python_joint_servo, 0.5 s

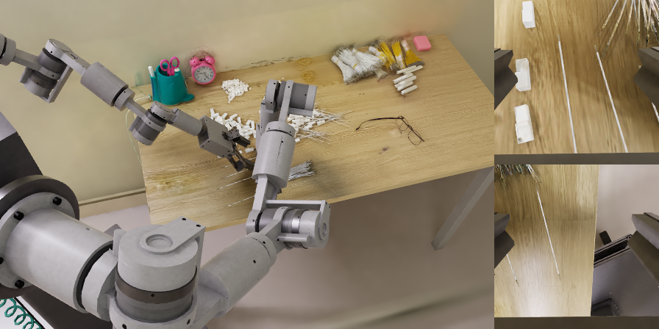R joints 151 -88 -111 -48 27 102 62, 502 -154 105, 0 -1 -100, -47 -88 1, 74. L joints 43 96 -14 -49 -4 41 -70, 577 -14 31, 58 -35 -73, -51 -86 0, 74. Camera -33 -652 1188, 40 43 -81, 73 -68 0
right.servo_j([2.643, -1.541, -1.929, -0.838, 0.468, 1.786, 1.089])
right.gripper.move(0.074)
left.servo_j([0.758, 1.677, -0.241, -0.849, -0.074, 0.718, -1.215])
left.gripper.move(0.074)

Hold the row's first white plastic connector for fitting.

left.servo_j([0.630, 1.709, -0.135, -0.627, -0.225, 0.588, -1.260])
